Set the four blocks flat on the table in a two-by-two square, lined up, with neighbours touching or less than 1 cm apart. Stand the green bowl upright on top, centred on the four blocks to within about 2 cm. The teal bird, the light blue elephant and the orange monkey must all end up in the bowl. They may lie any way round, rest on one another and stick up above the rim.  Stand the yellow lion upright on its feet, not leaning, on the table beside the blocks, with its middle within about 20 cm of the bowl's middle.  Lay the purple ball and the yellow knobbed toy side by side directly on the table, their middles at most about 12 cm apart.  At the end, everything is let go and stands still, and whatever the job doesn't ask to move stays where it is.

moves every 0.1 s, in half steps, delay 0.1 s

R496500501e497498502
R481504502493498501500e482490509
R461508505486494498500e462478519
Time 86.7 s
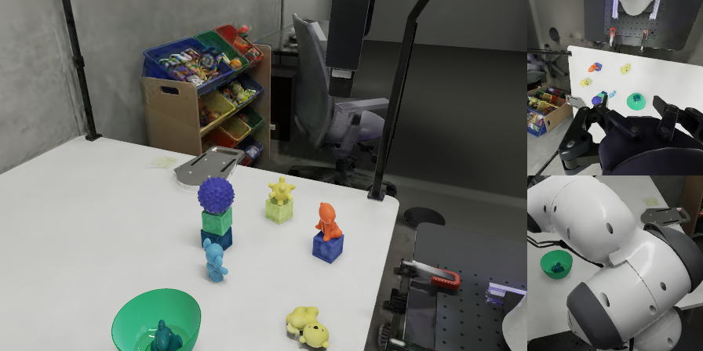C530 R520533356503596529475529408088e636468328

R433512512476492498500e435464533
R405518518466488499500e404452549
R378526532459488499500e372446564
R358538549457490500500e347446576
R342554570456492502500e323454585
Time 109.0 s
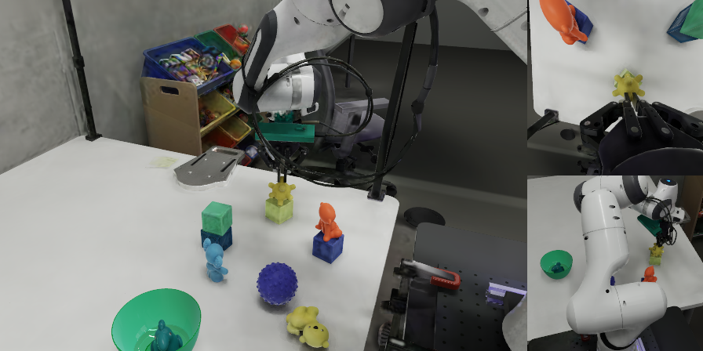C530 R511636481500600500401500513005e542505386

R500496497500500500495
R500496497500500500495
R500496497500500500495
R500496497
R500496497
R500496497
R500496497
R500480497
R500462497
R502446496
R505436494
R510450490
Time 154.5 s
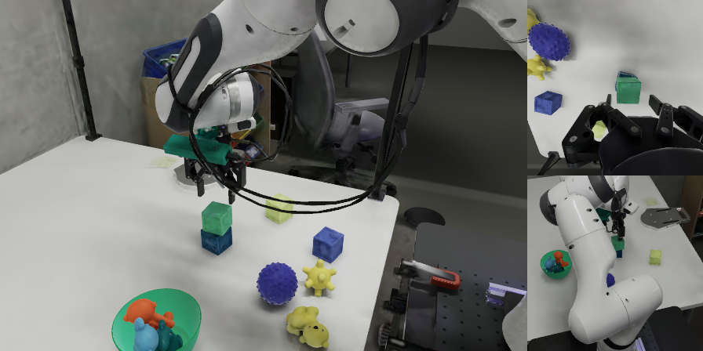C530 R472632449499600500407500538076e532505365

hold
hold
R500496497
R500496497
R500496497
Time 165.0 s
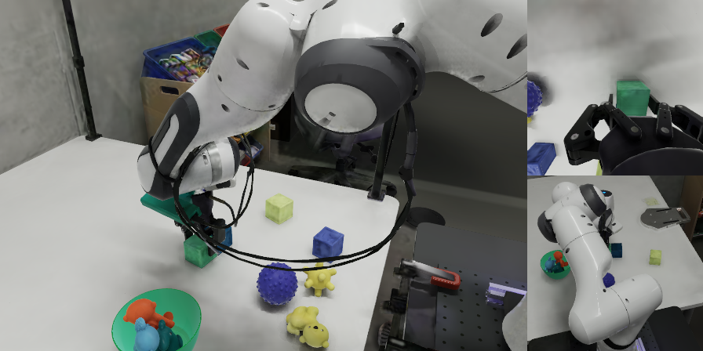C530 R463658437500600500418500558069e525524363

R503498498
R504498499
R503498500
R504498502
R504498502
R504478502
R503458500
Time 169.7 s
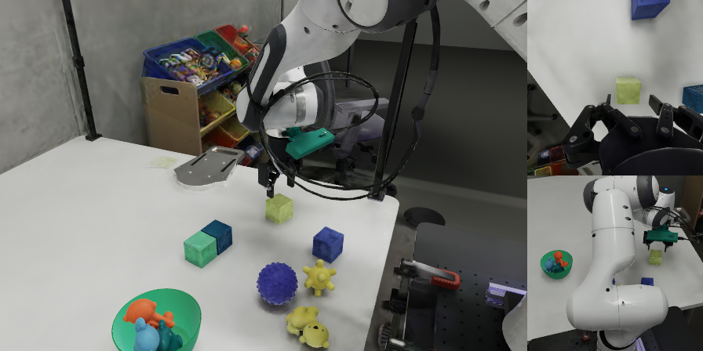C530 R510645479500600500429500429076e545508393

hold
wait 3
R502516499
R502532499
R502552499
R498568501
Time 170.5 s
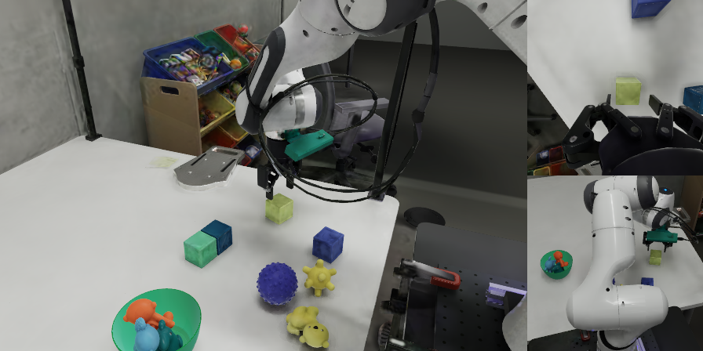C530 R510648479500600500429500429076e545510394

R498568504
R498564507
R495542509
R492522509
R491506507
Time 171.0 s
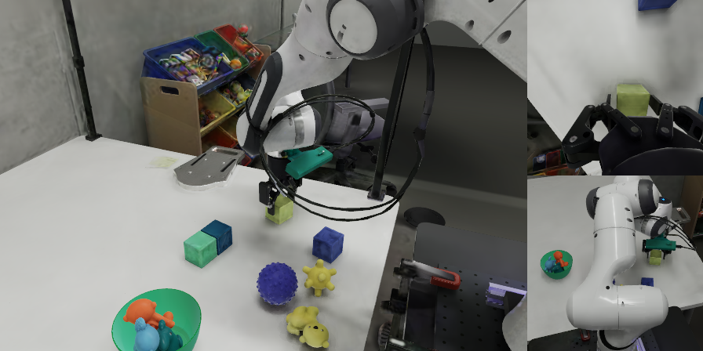C530 R511658478502600500430501429076e544516396

R489498506
R491496502
R494498499
R498500497498502501460
R500502497500500500460
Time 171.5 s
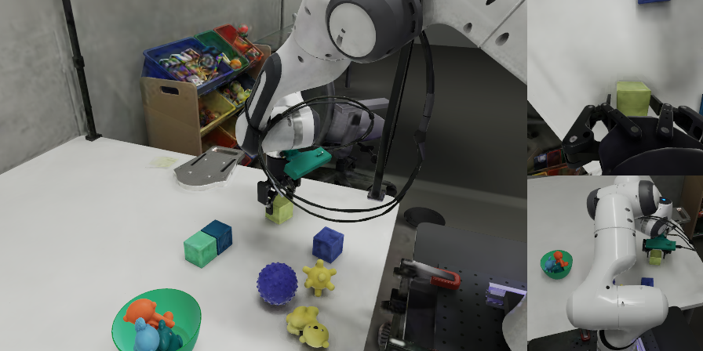C530 R510658479500600500429500430075e544517396

R500500497499500498460
R500500497499500498460
R502500499499500498460
R502504499499500498460
R500504497499500498460
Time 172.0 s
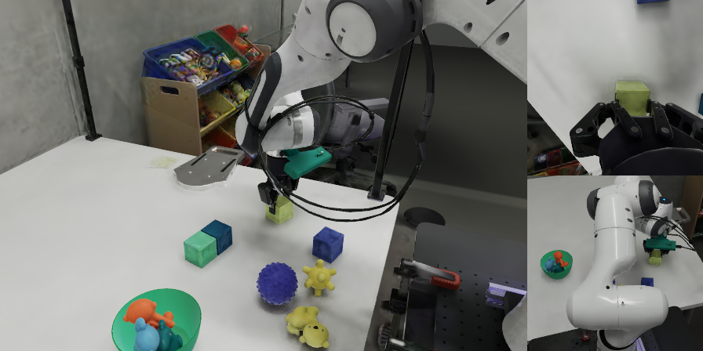C530 R510658479500600500429500430049e544517396

R500504497499500498460
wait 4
R502486499
R502468499
R500450497
R502434499
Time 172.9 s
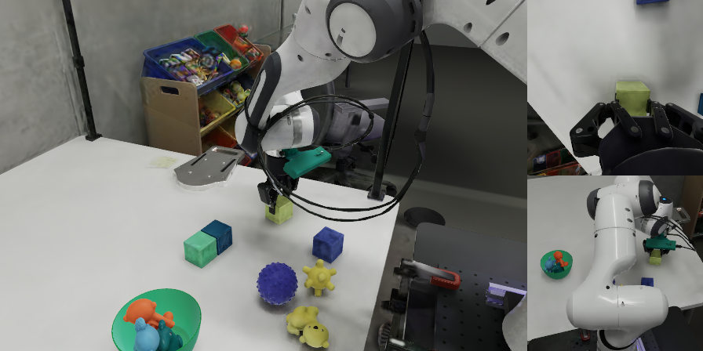C530 R510657479500600499429499430049e544516396

R503438498
R506448495
R511462491
R515472491
R516478488
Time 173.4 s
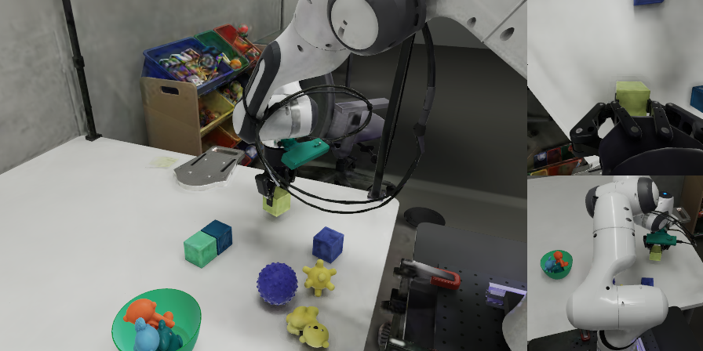C530 R508652480499600499429499429049e544514395

R513484490
R508490491
R505494496
hold
R500502503
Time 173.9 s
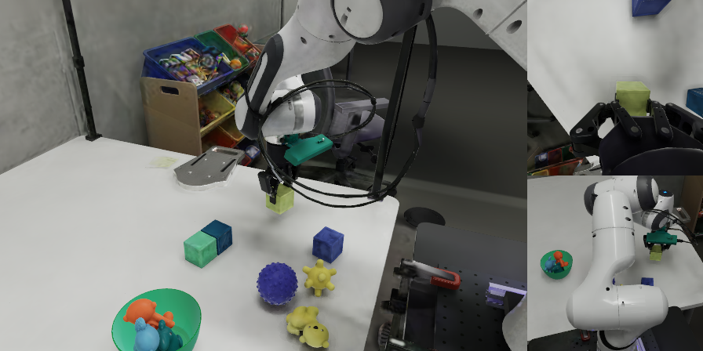C530 R510649478501600499429500429049e544511394

R498504504
R496504505
R496504505
R496504505
R496504505
R496504505
R496504505
R489506489503498500490
R479508473503496500490
R467510447503494500490
R459512428503492500490
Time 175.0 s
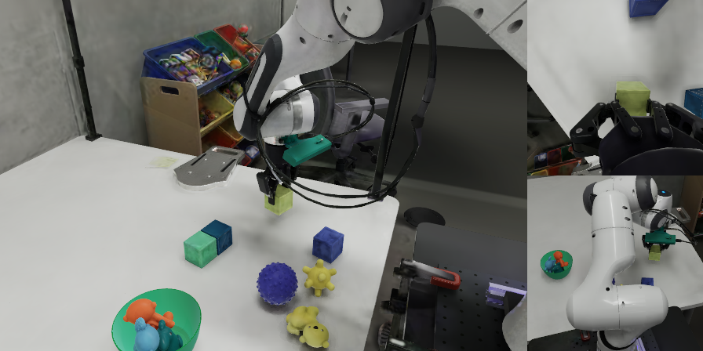C530 R507650475501600499430500428049e543510391

R461510424501492502490
R460508417501492502490
R461502414500492503490
R461498411500492503490
R462496408501492504490
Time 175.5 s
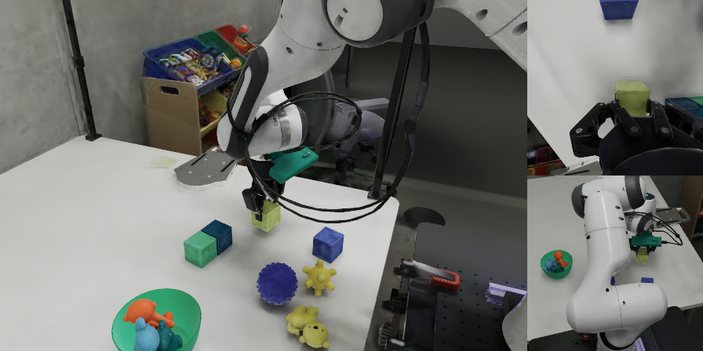C530 R498653460502600500435501424049e538509384

R460496407501492504490
R462498405501492504490
R463498410498492504490
R467498419498492504490
R473496432500494503490
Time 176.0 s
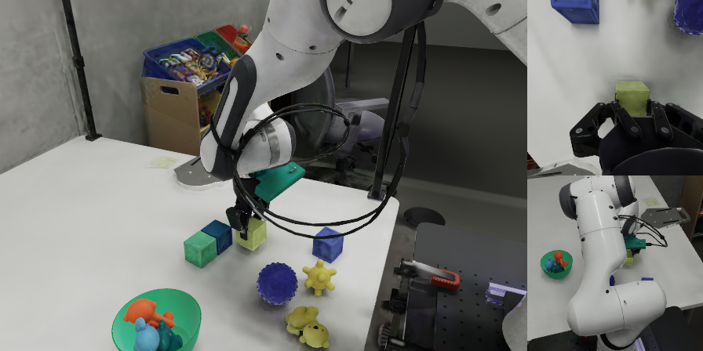C530 R490655444502600500440501420049e536507377

R481494446
R490492465
R490496477500498503490
R487500487
R484502492
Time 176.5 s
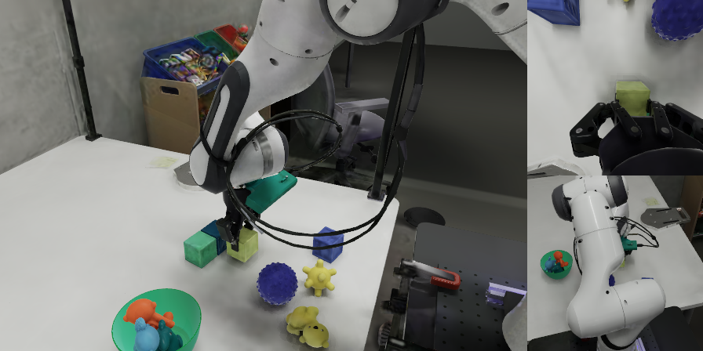C530 R487655439502600500442501419049e534507374

R481504495
R478506502
R476510506
R477514510
R480516510
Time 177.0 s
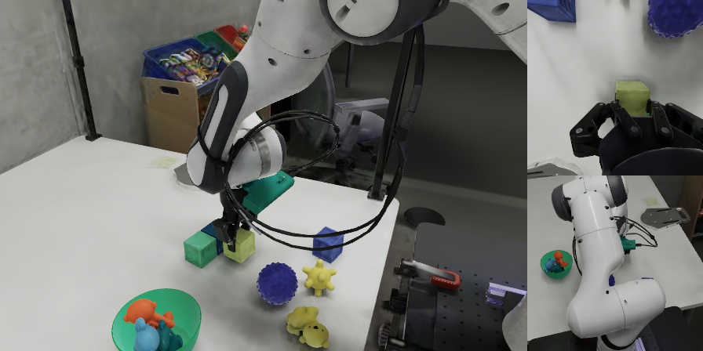C530 R484655439501600500442501419049e534508374

R483516508
R488512504
R491510505
R492508503
R492508503
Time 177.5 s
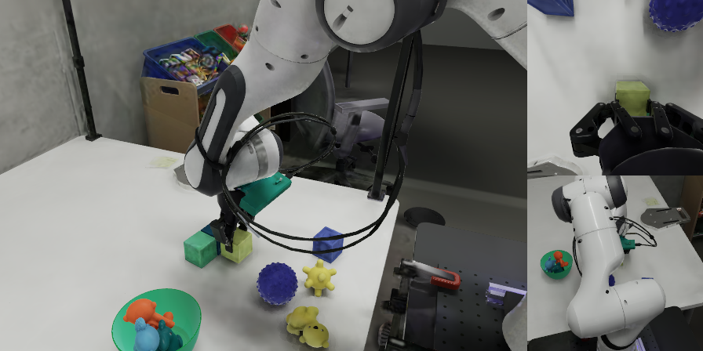C530 R483656439501600501442501418049e533509374

R494506502
R496506501
hold
hold
hold
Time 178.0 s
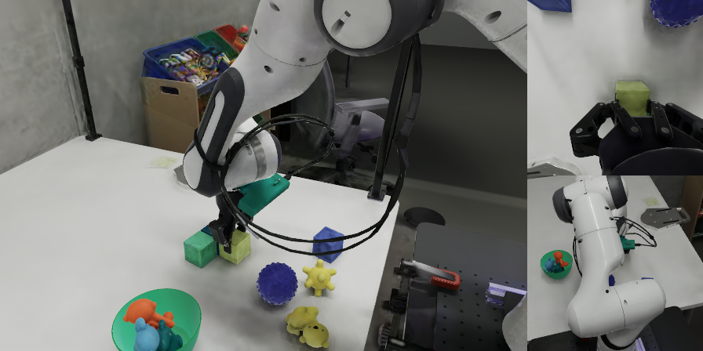C530 R483657440501600500442501419049e533510375

hold
hold
hold
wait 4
R502498499500500500520
R502498499500500500520
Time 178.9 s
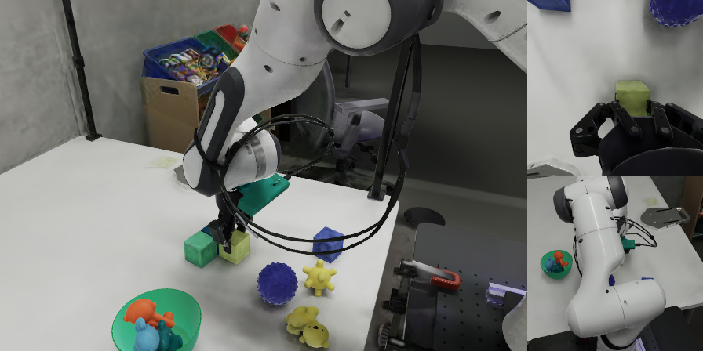C530 R482657440501600500442500419052e533510375

R502498499500500500520
R502498499500500500514
hold
hold
hold
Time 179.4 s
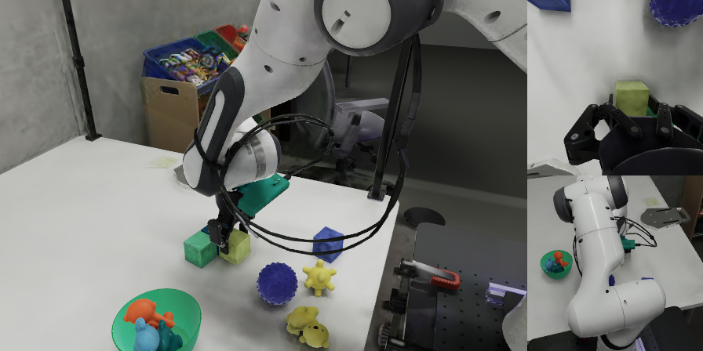C530 R482657440501600500442500419069e534509375

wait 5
R502476499
R502456499
R536430497500500500507
R570412496500502500507
R598422492500502500506
R610438488
R613454486500500500500
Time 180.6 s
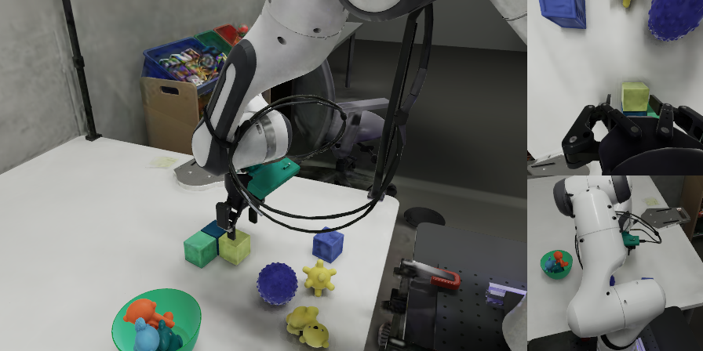C530 R493645440501600499440499420077e539499374

R588470490
R586480494
R587486498505500504500
R594488500505500504500
R577490501505502504500
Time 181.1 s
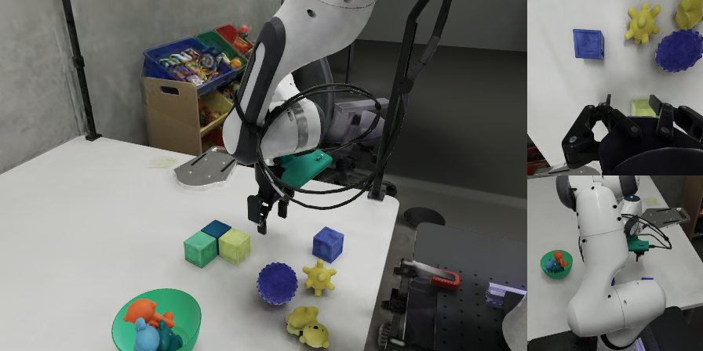C530 R508643439502600498439500420077e545491374

R580490501504502505500
R581490503504502505500
R591490503505502506500
R574490503505502506500
R571490500505502506500
